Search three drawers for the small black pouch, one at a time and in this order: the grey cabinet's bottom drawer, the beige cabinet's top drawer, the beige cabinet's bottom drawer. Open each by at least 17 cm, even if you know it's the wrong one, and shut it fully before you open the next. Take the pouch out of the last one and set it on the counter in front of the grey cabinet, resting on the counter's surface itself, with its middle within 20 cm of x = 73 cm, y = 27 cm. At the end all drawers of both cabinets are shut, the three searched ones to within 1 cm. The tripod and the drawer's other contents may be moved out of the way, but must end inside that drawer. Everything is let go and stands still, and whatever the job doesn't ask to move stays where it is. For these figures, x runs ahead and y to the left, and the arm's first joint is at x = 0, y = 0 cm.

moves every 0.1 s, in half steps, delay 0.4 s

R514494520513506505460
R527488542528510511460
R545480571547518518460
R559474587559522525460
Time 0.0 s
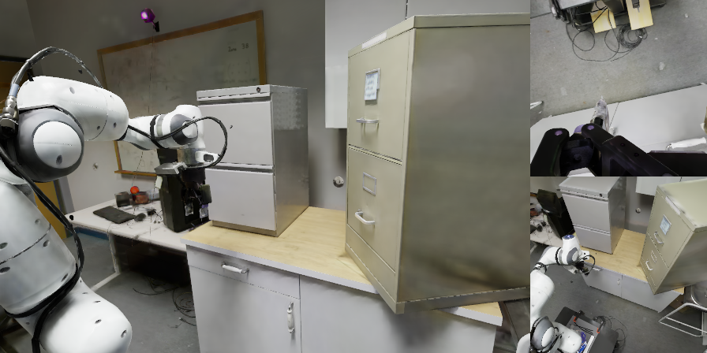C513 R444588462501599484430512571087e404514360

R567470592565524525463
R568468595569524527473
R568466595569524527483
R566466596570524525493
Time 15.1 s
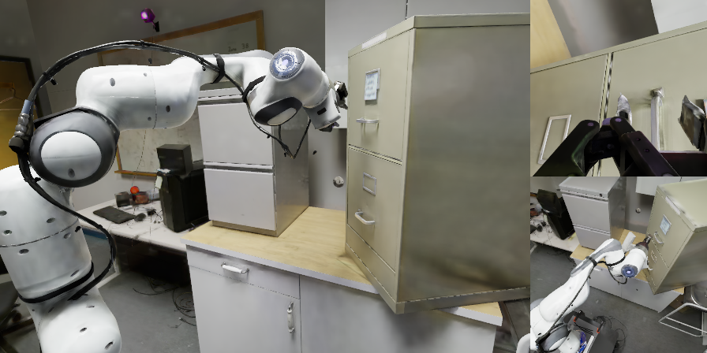C513 R561512463553536577544411511052e423515366

R526498533506508502500
R523498535506506502500
R522498536506506502500
R519498535506504502500
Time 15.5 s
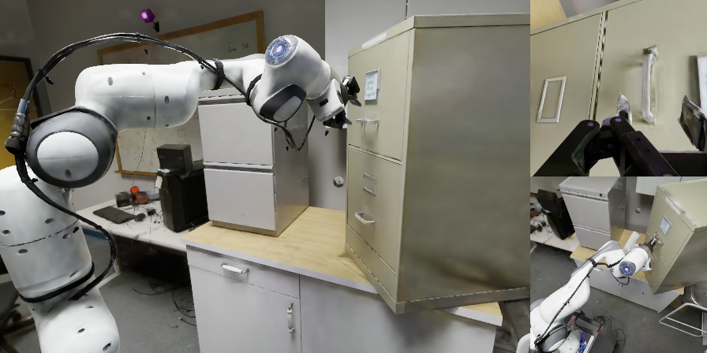C513 R567511455562540568545412511052e423515365

R514500529
R509500516
R505498504
R500496496
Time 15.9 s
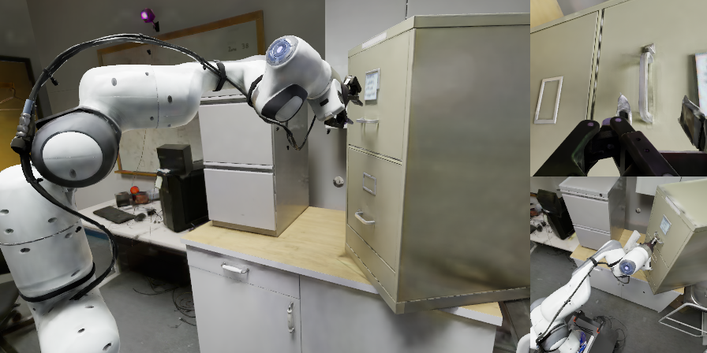C513 R568511456563539567546412509052e425515367

R495496492
R494498493
R491502496
R490504498
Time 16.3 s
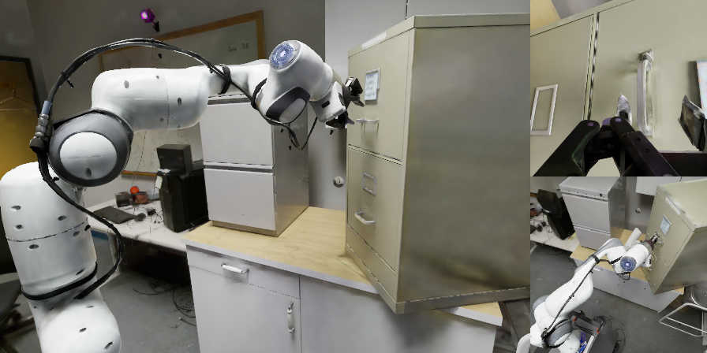C513 R570511460563539567546412507052e427516369

R490504498
R490504498
R491504496
R493506497
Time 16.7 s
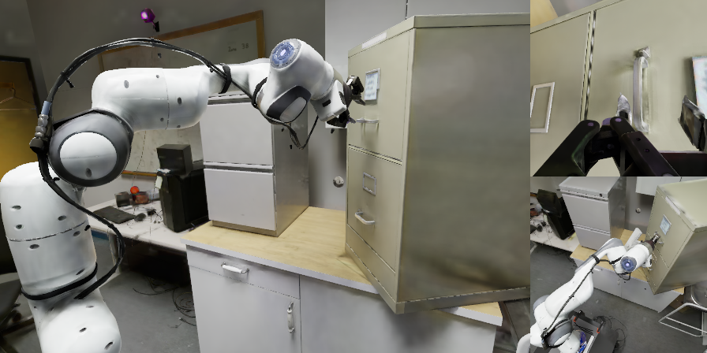C513 R571511459564538567546412507052e427516369

R493506497
R494508498
R496506499
R496504500
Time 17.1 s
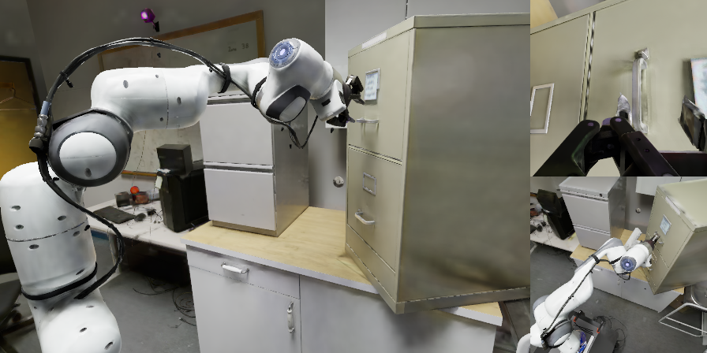C513 R570510460564538567546411507052e427516369

hold
hold
hold
hold
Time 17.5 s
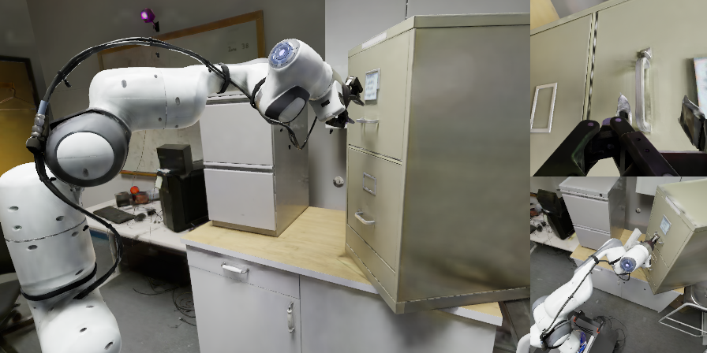C513 R570511459563539567547412507052e426516369

hold
R503508508500504500500
R506516513500510500500
R520522527501510498500
R537524538501510498500
R549524545503508497500
R559522546503508497500
R561510543504508495500
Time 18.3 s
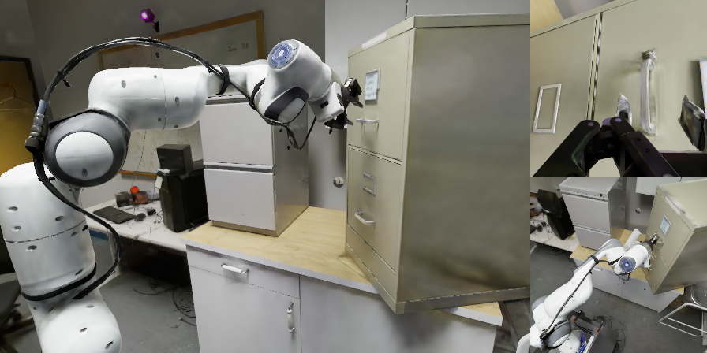C513 R569513460563540566547412508052e426516369

R556500539506508496500
R546492531508506497491
R538486523508506497491
R532482517508506497460
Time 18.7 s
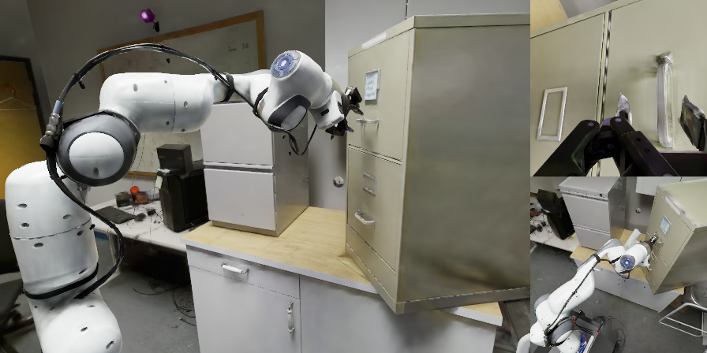C513 R572518464564542565548413509052e429517372

R527482513508506497460
R526484510508506497460
R524490511507504498470
R520500510506504500480
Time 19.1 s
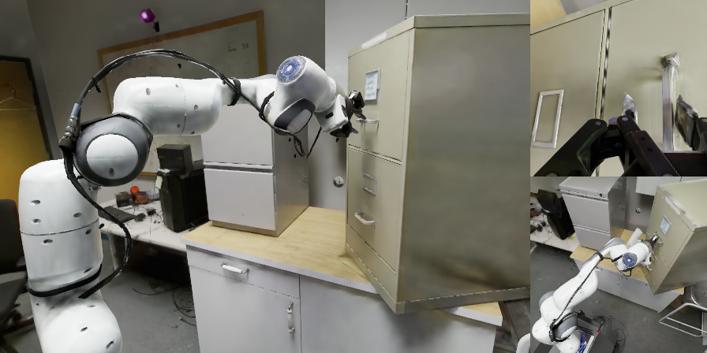C513 R575520467564542564548413509041e432518375

R517508511504502501488
R515508510504502501488
R515508510504502501488
R515508510
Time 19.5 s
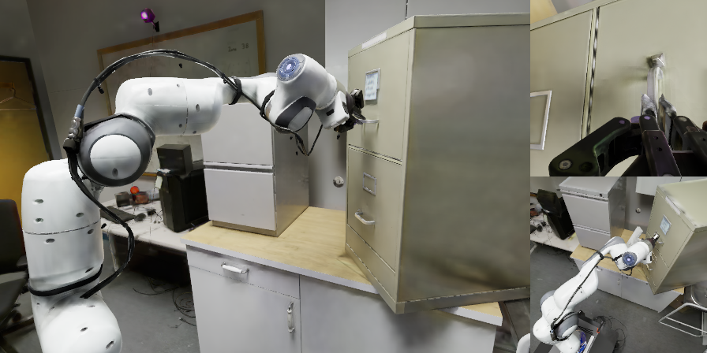C513 R576517467566539564546411507011e433519376

R515508510
R515508510
R515508510
R484508507
R452508503
R403508497
R355510493
R307510488
R272510485498494506490
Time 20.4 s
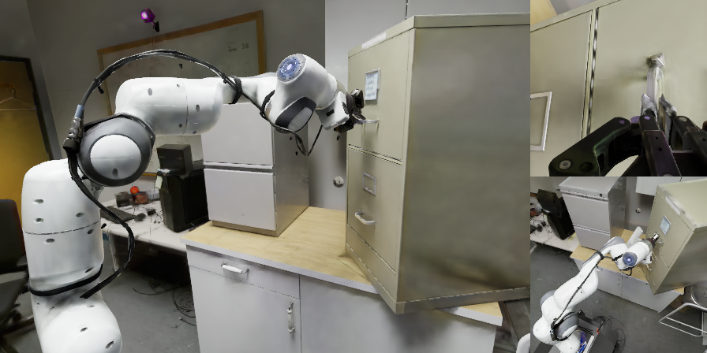C513 R576517467566539565546412506012e432518375

R252510482500492506490
R242510480500490506490
R254510482500490504490
R268510484499492502490
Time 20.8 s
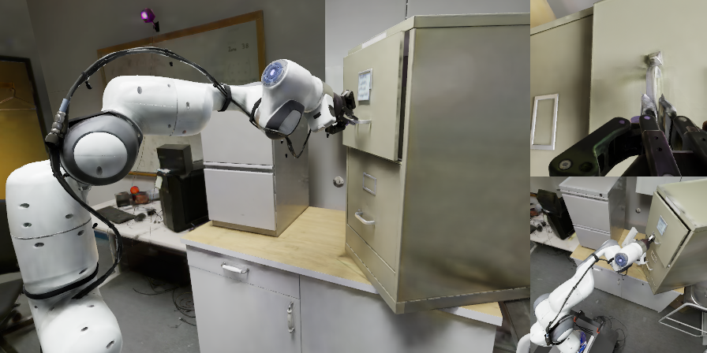C513 R568517467570537562545411503012e426516371

R323510487499494502490
R372510493
R425510499
R464510503
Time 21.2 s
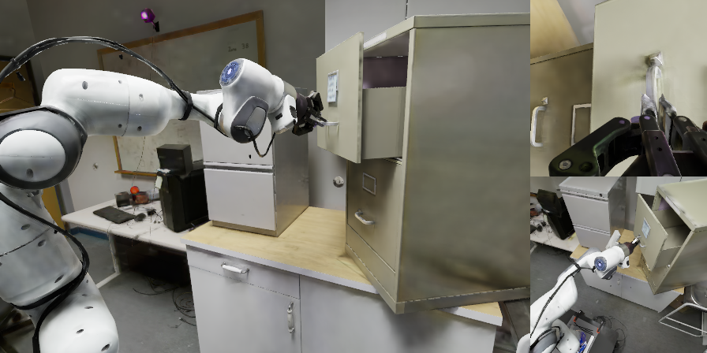C513 R543517464568538563546412503012e410514358

R479510505
R481510505
R481510505
R481510505
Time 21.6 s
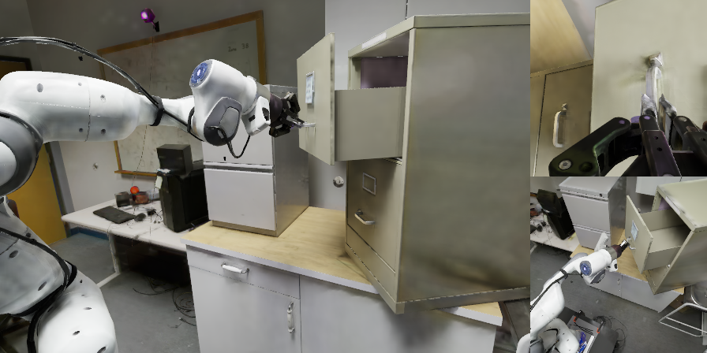C513 R529517463567538564547412504012e399515352

R481510505
R481510505
R481510505
R481510505
R481510505
R481510505
R481510505
R481510505
R481510505
R517508506
R554508510
R604506514
R655504519
R703502525
R736502527497504497490
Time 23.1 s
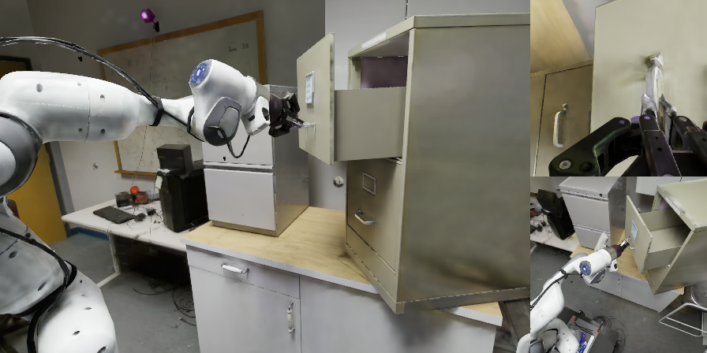C513 R529517463567538564547412504012e400515352

R744500528498506495490
R741500526497506492490
R710500523497506492490
R681498520497504492490
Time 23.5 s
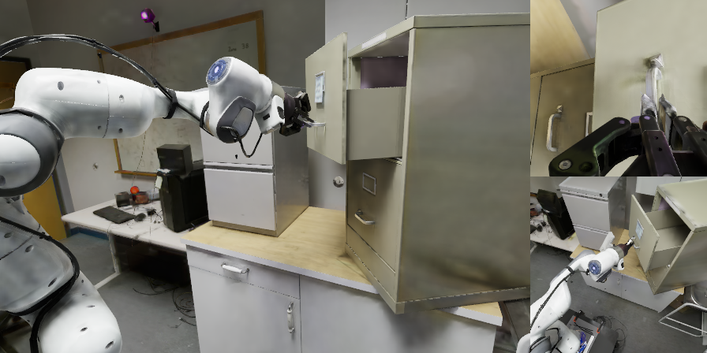C513 R540517464564539566549413504012e408514355

R644500517497504492490
R613500513496502494490
R590500511496502494490
R574500509496500494490
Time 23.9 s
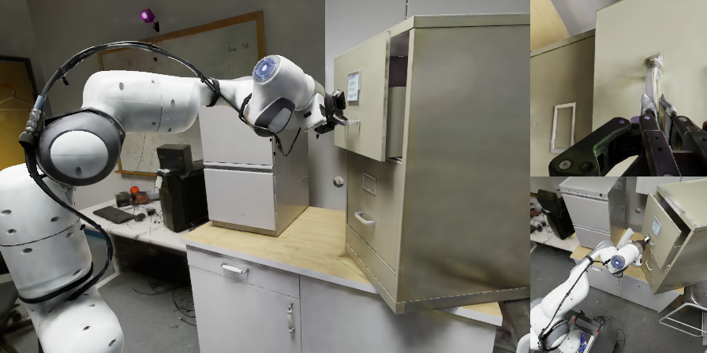C513 R565517466565539565549413503012e424516368

R564500507498500495490
R500500500500500500490
hold
hold
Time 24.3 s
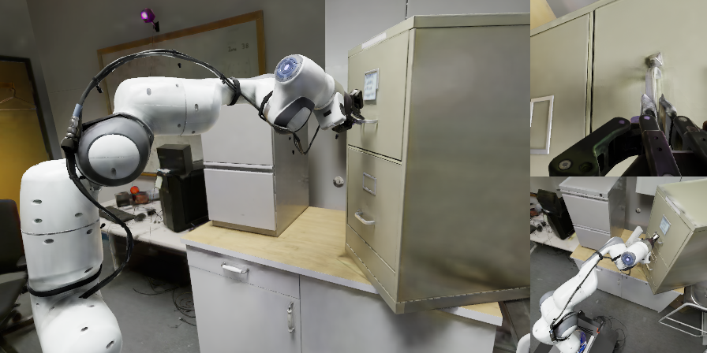C513 R576517468566539564549413503012e432518375

hold
R500500500500500500525
R498500499500500500525
R490500498500500500524
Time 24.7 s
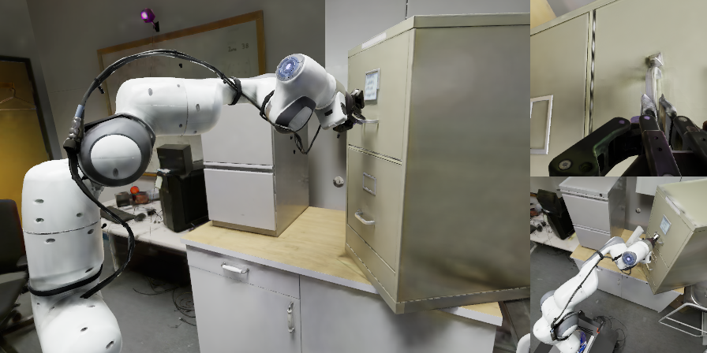C513 R576517468566539564549413503012e433519376

R487496491501502498516
R465484467501502498506
R445474449
R419474432
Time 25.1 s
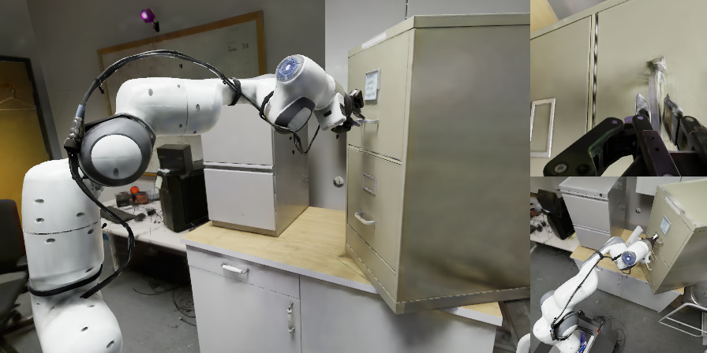C513 R575518469565540565550413503026e432519376

R402476421
R419520426501500503500
R440560434503496508500
R477616444505494515500
